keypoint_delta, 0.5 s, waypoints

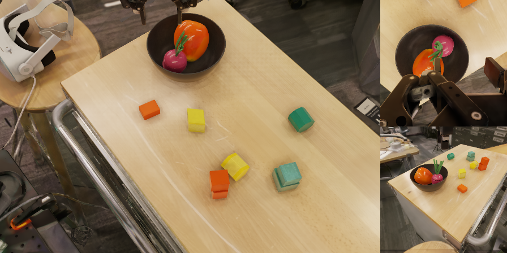R -51 529 507, 1 100 2, -100 1 -3, 60. Camera 726, 0 88 48, 100 0 0

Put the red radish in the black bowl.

R492492489496500496496498498
